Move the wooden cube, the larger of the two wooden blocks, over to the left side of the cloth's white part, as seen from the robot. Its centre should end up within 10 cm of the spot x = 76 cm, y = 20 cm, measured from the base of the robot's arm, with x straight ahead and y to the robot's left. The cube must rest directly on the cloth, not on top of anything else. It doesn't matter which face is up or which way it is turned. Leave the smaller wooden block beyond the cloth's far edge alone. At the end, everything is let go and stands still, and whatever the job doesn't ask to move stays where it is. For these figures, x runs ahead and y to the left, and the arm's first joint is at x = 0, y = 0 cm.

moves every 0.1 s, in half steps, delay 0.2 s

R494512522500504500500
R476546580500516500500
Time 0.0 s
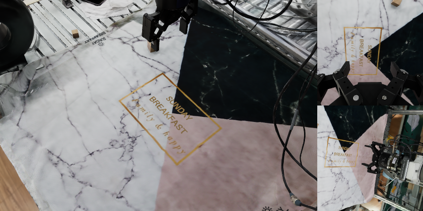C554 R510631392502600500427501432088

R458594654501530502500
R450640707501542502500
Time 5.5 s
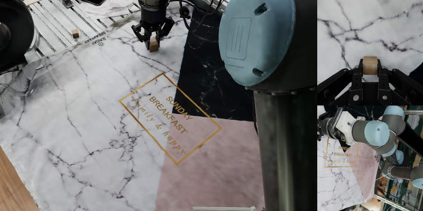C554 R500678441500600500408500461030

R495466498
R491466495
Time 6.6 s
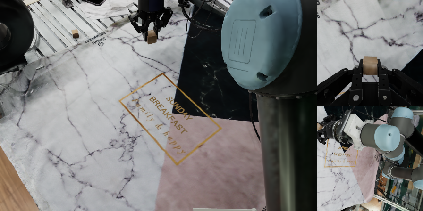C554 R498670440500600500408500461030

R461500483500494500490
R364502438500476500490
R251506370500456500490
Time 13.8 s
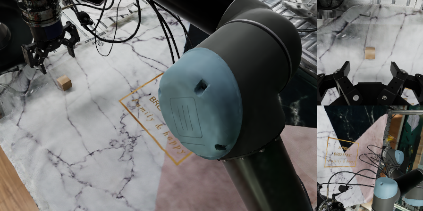C554 R435661398500600500431500428088

hold
hold
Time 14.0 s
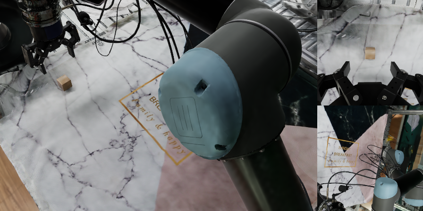C554 R435661398500600500431500428088

hold
hold
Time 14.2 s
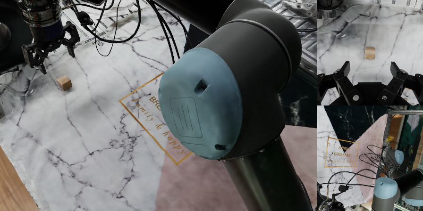C554 R435661398500600500431500428088

hold
hold
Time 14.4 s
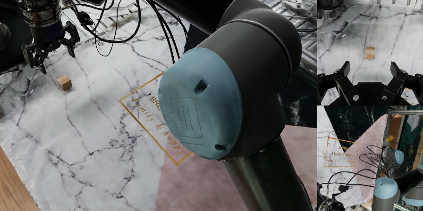C554 R435661398500600500431500428088

hold
hold
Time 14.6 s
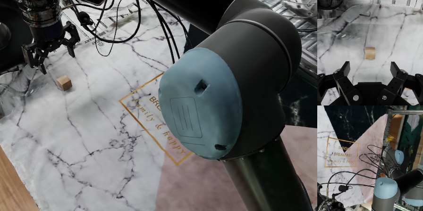C554 R435661398500600500431500428088

done
